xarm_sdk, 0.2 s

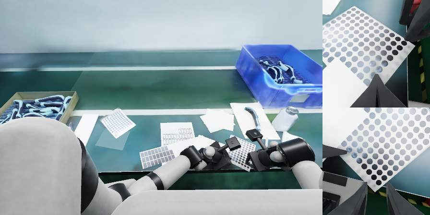R 371 -299 45, 33 10 -94, 26 -97 -1, 25. L 403 -229 13, 14 -80 -58, -99 -16 -1, 0. Base. Camera 63 62 653, 72 0 -70, 0 -100 -1
right.set_servo_cartesian([371.4, -298.7, 44.6, -179.6, -20.2, 15.0])
right.set_gripper_position(236)
left.set_servo_cartesian([402.9, -229.1, 12.5, -179.4, -54.4, -81.0])
left.set_gripper_position(0)
base.move(0.0, 0.0, 0.0)

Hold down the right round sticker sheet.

right.set_servo_cartesian([372.2, -294.7, 41.6, -179.3, -20.1, 15.0])
right.set_gripper_position(239)
left.set_servo_cartesian([403.0, -226.0, 7.6, -179.9, -53.7, -80.1])
